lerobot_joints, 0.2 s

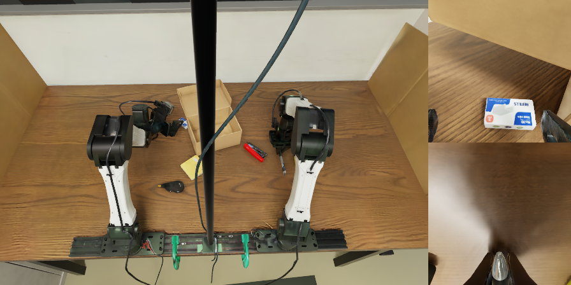R joints -6 123 86 -63 0 -8, 353 -290 14, -18 1 -98, 1 -100 -1, 10. L joints -2 122 57 36 37 18, 502 144 59, 69 -60 -39, -66 -75 0, 77. Camera -190 -2 907, 55 -2 -83, -2 -100 1
{"right_j1.pos": -5.8, "right_j2.pos": 123.2, "right_j3.pos": 86.2, "right_j4.pos": -62.7, "right_j5.pos": 0.2, "right_j6.pos": -7.5, "right_grip.pos": 11, "left_j1.pos": -1.8, "left_j2.pos": 121.8, "left_j3.pos": 57.2, "left_j4.pos": 35.9, "left_j5.pos": 36.6, "left_j6.pos": 17.9, "left_grip.pos": 85}

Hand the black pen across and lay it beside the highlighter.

{"right_j1.pos": -6.0, "right_j2.pos": 123.2, "right_j3.pos": 85.4, "right_j4.pos": -62.5, "right_j5.pos": 0.3, "right_j6.pos": -7.4, "right_grip.pos": 5, "left_j1.pos": -2.2, "left_j2.pos": 122.4, "left_j3.pos": 57.3, "left_j4.pos": 36.5, "left_j5.pos": 37.7, "left_j6.pos": 17.3, "left_grip.pos": 86}
